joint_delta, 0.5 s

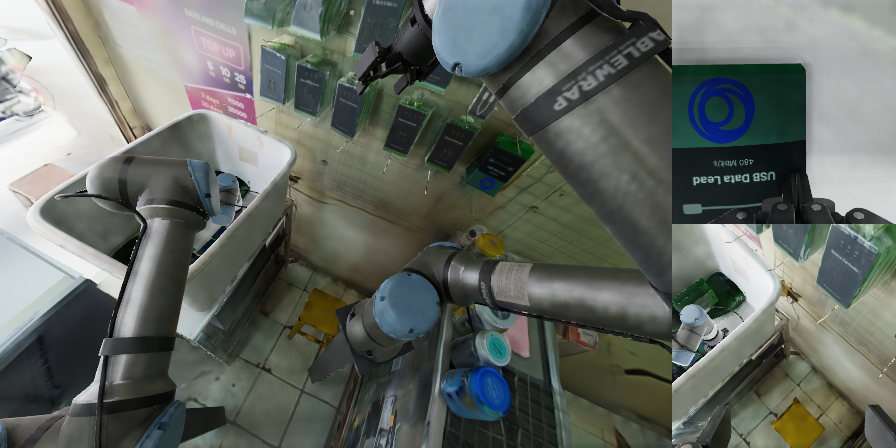R joints -72 -54 -110 -79 84 15, 370 -353 435, 48 3 -88, 2 -100 -2, 88. L joints -107 -170 -67 -34 89 296, 654 -34 -354, 0 0 -100, 74 -68 0, 4. Camera -59 -40 663, 49 -36 -80, -37 -91 19

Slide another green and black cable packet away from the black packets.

L494486537477500497498
